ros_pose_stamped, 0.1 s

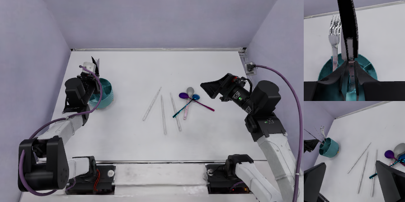R 284 -193 287, 84 52 -16, 33 -73 -60, 90. L 400 297 177, 97 -14 -21, -16 -99 -4, 12. Camera -110 43 857, 50 -1 -87, -1 -100 0
right_pose: {position: {x: 0.2844, y: -0.1928, z: 0.2871}, orientation: {x: -0.761, y: 0.037, z: -0.534, w: 0.366}}
right_gripper: {position: 0.0896}
left_pose: {position: {x: 0.3999, y: 0.2971, z: 0.1772}, orientation: {x: 0.775, y: -0.072, z: 0.627, w: 0.035}}
left_gripper: {position: 0.0116}

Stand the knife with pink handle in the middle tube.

right_pose: {position: {x: 0.2844, y: -0.1927, z: 0.2873}, orientation: {x: -0.761, y: 0.036, z: -0.534, w: 0.366}}
left_pose: {position: {x: 0.3980, y: 0.2970, z: 0.1554}, orientation: {x: 0.778, y: -0.071, z: 0.624, w: 0.029}}
left_gripper: {position: 0.0000}
